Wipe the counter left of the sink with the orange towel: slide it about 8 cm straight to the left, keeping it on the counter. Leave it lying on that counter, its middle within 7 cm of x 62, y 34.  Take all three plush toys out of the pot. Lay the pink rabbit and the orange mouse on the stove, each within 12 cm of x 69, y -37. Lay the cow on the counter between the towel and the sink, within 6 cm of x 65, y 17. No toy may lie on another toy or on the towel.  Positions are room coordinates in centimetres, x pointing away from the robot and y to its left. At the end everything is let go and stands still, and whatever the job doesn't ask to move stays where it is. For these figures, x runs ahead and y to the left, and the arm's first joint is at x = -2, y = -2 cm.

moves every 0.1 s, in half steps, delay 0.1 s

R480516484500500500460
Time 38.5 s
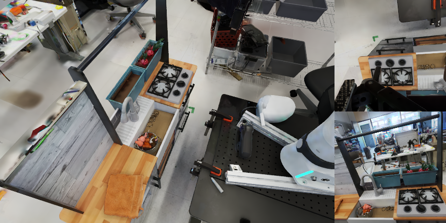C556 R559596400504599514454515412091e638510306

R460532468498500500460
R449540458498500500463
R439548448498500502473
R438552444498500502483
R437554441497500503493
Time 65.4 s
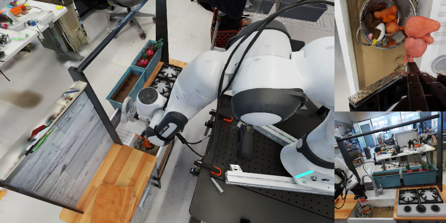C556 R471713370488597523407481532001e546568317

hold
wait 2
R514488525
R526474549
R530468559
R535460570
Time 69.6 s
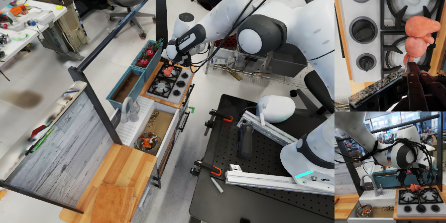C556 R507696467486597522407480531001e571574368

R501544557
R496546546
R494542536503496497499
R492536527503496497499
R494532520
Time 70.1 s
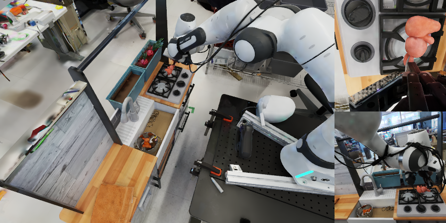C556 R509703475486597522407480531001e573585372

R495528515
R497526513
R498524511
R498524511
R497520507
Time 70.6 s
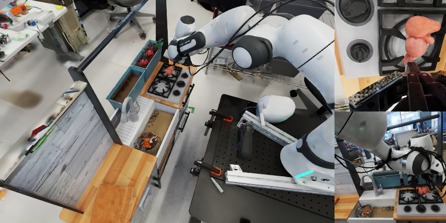C556 R509706477486597522407479531001e574591373

R497516505503496495531
R497510503503496495531
R496508501501498496529
R498506498501498496519
R498506498501498496510
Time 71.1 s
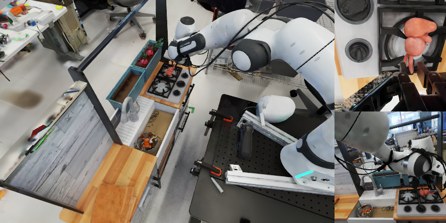C556 R509707478486597522407480530031e574594374

R498506498
R498506498
hold
hold
hold
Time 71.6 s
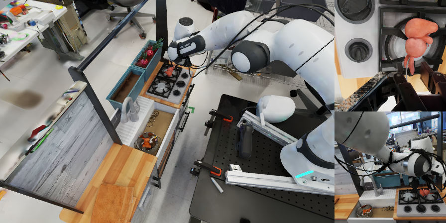C556 R508708478487597522406481529032e574595374

hold
hold
hold
hold
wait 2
R491502471502490500540
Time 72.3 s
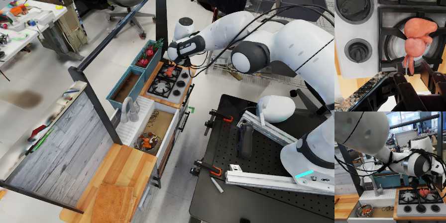C556 R508708478487597522406481530032e574595373

R483504442502482498540
R479506427502476498540
R479502410502472498531
R481494402503468497522
R486490394503466495512
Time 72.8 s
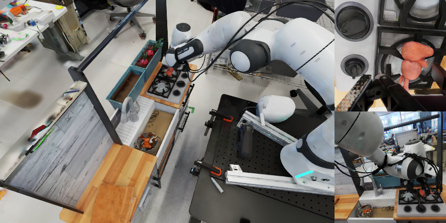C556 R503712468485596522404481518072e571591371

R496486411501472496500
R497486408501472496500
R499486406501470496500
R498488400503468495500
R501488414501474496500
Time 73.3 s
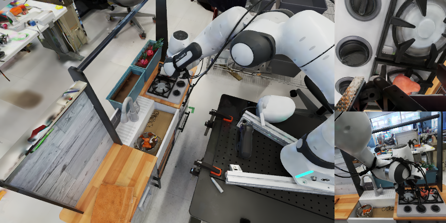C556 R498713454484597520402483503075e568584368

R498488412503472497500
R498488410503470497500
R496488402503468497500
R500488418503474497500
R499486416503472497500
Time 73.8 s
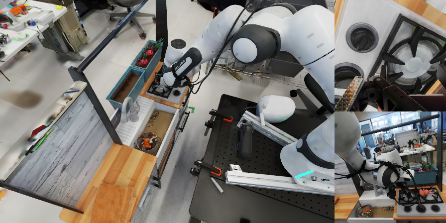C556 R494715437482597518402484486075e565577364

R496486413503470497500
R495488405503468497500
R498486420503474497500
R498486418503472497500
R497486416505470497500
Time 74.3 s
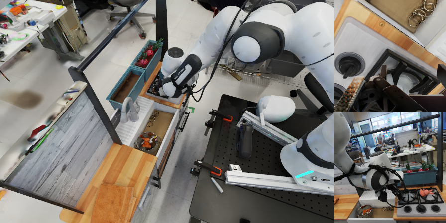C556 R489716422481597515405486470075e563574360

R495488409505468497500
R499486424503474497500
R498488420503472497500
R496486419503470497500
R494488411506468499500
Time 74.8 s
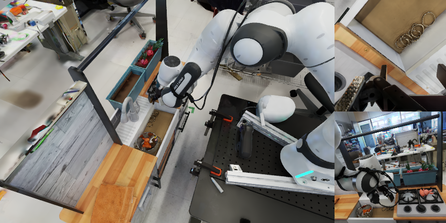C556 R486717409481597513411488457075e560572356

R498486427504474499500
R497486425504472499500
R496486421506470499500
R493486415506468499500
R498486429504474499500
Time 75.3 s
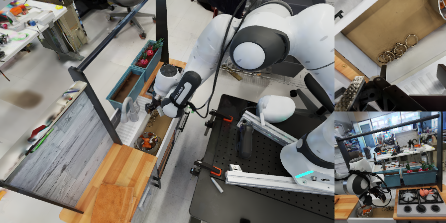C556 R481719392480597511420490441075e557570351

R496490427503472497500
R493492426505470497500
R489494418505466497500
R493492432504472499500
R491502432504468499500
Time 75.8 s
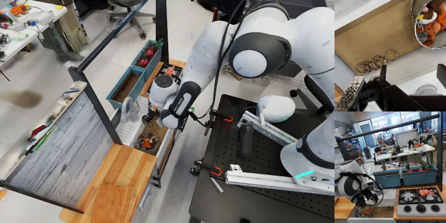C556 R477720377480598508431492428075e554570345

R490508437506464501500
R491512443506464501500
R490520447506464501500
R490524455505464503500
R488524466505468503500
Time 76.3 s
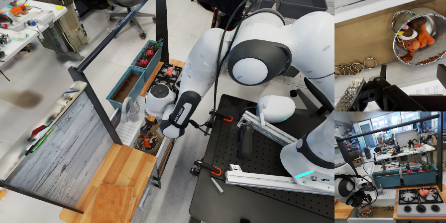C556 R474723365481598506446495416075e551571341

R486522476505472505500
R487516487505478505500
R487514489503480505500
R487512489503482505500
R489512488503482505500
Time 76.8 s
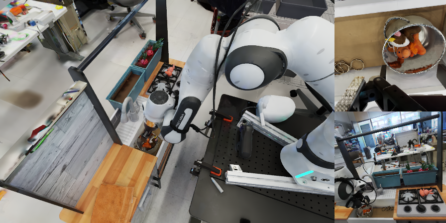C556 R473726361480598505457496410075e550574341

R490512490503484503500
R491512490503484503500
R492510492503486503500
R493506495503488503500
R494504499503492503500
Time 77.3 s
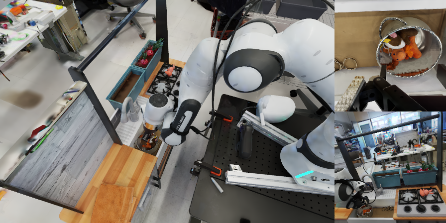C556 R472728359480598504463496407075e550576341

R494500501501494504500
R496500501501494504500
R496500501501494504500
hold
hold
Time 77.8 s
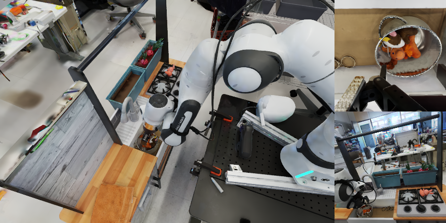C556 R472728359479598504466496406075e550577341

hold
hold
hold
hold
hold
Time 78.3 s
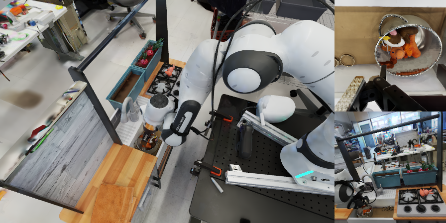C556 R471729359478597504467496406075e550577341

hold
hold
hold
hold
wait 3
R492522502500502498500
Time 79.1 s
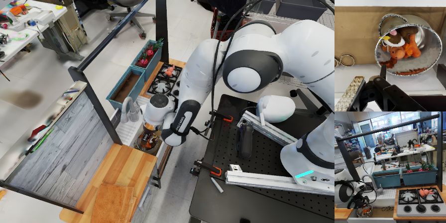C556 R471728359478597504466496406075e550578341

R482544504500506498500
R482544504
R481556504
R481558504
R480552503
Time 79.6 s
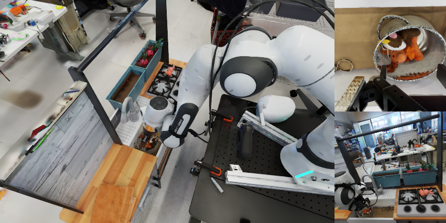C556 R470734359478597503464495407075e549583341

R480548503
R482542502
R484532502
R486528501
R486526501
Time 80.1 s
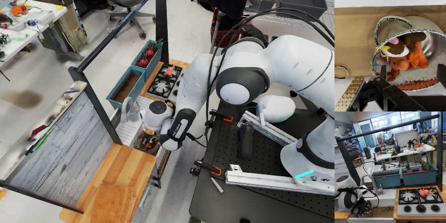C556 R469741360477597503464495407075e549591341

R488526501
R490526500
R492528500
R491526498
R491520498
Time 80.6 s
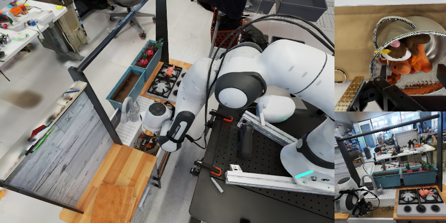C556 R468745360477597503463495407075e549594341

R491514498
R492508500501498496460
R494506499501498496460
R494504499502500498460
R496504499502500498460
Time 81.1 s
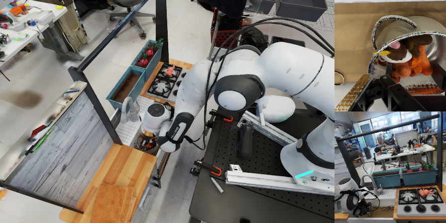C556 R467746360478598503464495407053e549596341

R500504500502500498460
R502504502502500500460
R503502503502500500460
R503502505
R503500505
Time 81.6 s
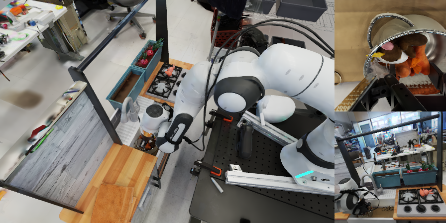C556 R467746359479598503464496407053e549597340

R503500505
R503500503
R503500503
hold
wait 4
R508478498
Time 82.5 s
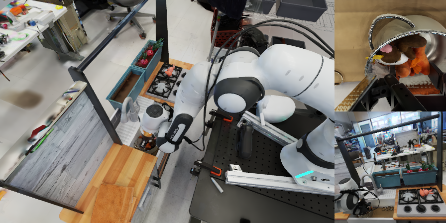C556 R467747360479598504464496407053e549596340

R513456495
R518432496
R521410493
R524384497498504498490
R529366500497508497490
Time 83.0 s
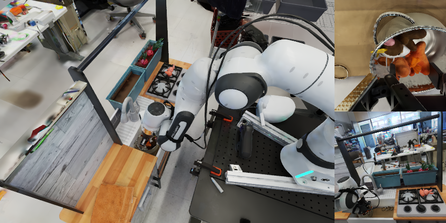C556 R468741361478597505463496407053e549591340

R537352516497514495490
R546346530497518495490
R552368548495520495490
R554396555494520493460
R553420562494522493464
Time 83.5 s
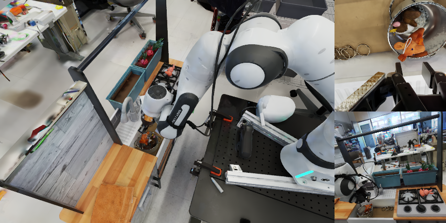C556 R470718371478597509452497412030e551572342

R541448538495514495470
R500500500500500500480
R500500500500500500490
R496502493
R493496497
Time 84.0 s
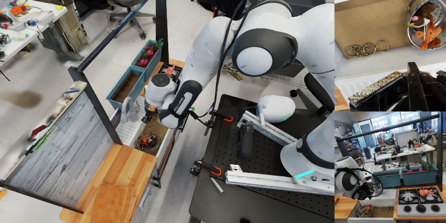C556 R474715378479597510447497415000e554567344

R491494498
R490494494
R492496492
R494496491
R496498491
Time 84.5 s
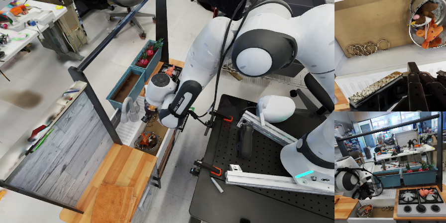C556 R473714379479597510447498415000e554567344

R499498494
hold
hold
hold
hold
R497504495496512499540
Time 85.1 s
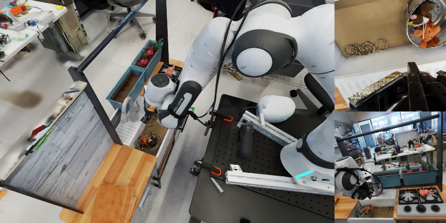C556 R473714378479597510447497415000e554567344

R493510489493526497540
R490516484491540496540
R489524478490546494530
R486530476490550492521
R487532478490552492512
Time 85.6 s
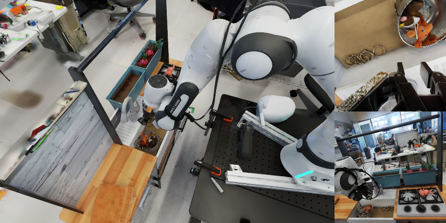C556 R472715374481598508430493429041e552568341

R487534480490554492500
R488534484490554492500
R488534484490554490500
R489532486491552490500
R490526492494540493500
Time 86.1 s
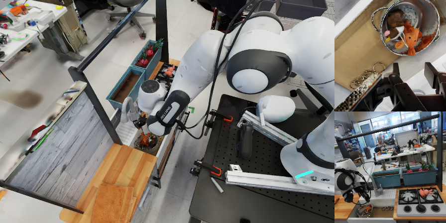C556 R470720369487599505410491457043e549572336

R490524494494534493500
R492522494494532493500
R495522495494532493500
R495520495497526495500
R496520493497526495500
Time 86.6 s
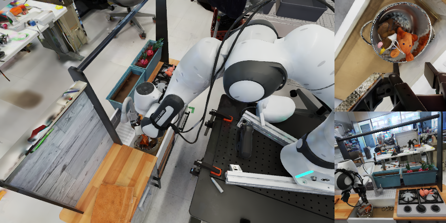C556 R468722367490599503403491476043e547575333

R498522490496528493500
R499518494496520493500
R498514498499512494500
R500510502501506496500
R501508504501504496500
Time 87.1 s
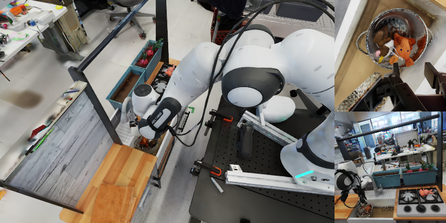C556 R467724365491600502401492486043e547577332

R503508503
R503508503
R502508502
R500506500
hold
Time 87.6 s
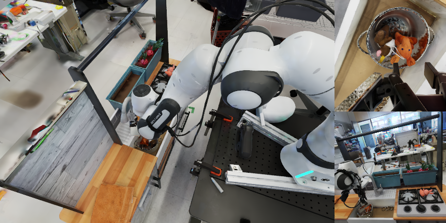C556 R467725366493600503401493488043e546578331

hold
hold
hold
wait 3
R501506496497512505494
R500512492494524510494
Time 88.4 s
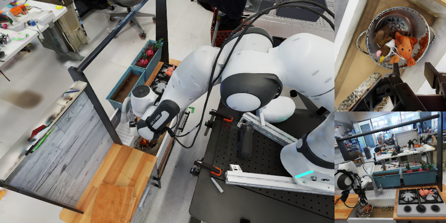C556 R467725366493600503401493489041e546579331

R499520486493534516500
R500526482492540520500
R503530477491544523500
R505530476489544523500
R504528481489546523500
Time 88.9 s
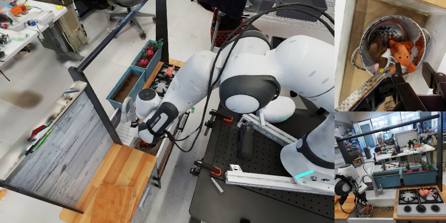C556 R467729363485599501402485511037e546581331

R502524483489546523500
R499524488492536520500
R497528488493528516500
R494532491496518511500
R489534496498510509500
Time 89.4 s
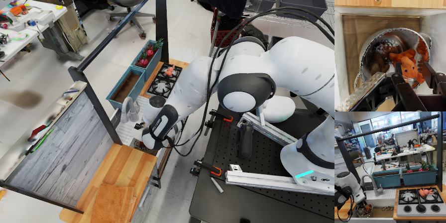C556 R467736360475597501409477534037e546586334

R484526500499506506500
R482522502499504506500
R484518502499502506500
R486516503499502506500
R488514503
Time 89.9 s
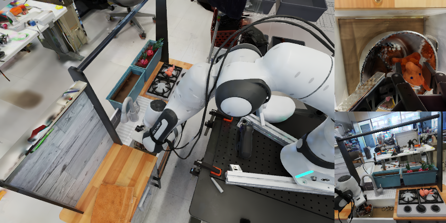C556 R467741360475597501410476537037e546591334

R492508508
R497504513
R500500516
R500500518
R497498515
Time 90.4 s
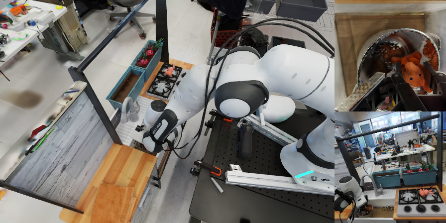C556 R467742362474597501411476538037e546593334

R496498509
R495498503501498504463
R496500499501496504463
R496500499501496504467
R496500499501496504475
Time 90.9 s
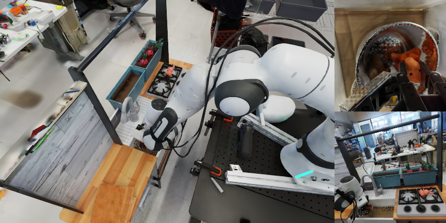C556 R467742363474597501411476539025e547593335

R494498501501498504475
R497498503501498504475
hold
hold
hold
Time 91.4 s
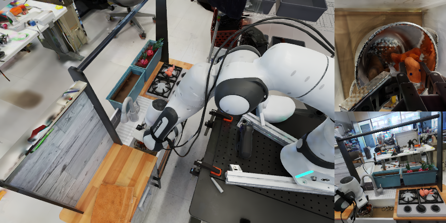C556 R467742363472596501411474538025e547593336

hold
hold
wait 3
R505478495
R510456491
R514432489
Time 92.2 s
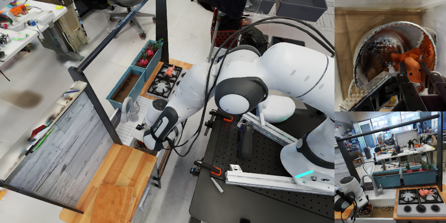C556 R466742363472596502411473537025e547592337

R516410488
R521382495
R531362503
R546356529495498495490
R559358552494498493490
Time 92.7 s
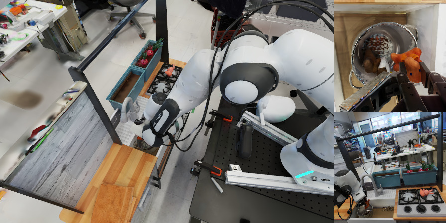C556 R465725365469595503412470536025e549579338

R567390569494498493490
R566420573494498491490
R561446570492496494490
R547468543492496494490
R540476542495496495490
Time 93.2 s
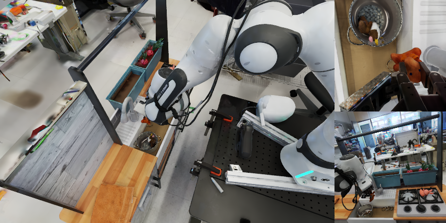C556 R472711381470595503411471536025e555565344

R538480549495496495490
R538478559495496495490
R531480546493498495490
R529476553493498495490
R526476558493496497490
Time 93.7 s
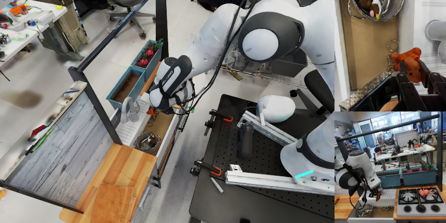C556 R478709393471596503411472535025e559563351

R526476568493496497490
R522480552493496497490
R523480556493496497490
R522480559495496497490
R524480568495496497490
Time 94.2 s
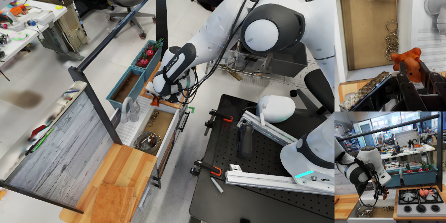C556 R483706407471596502410472534025e564563357

R518484551495498497490
R522484559495498497490
R523486564495496497490
R525486574495496497490
R520492559495496497490
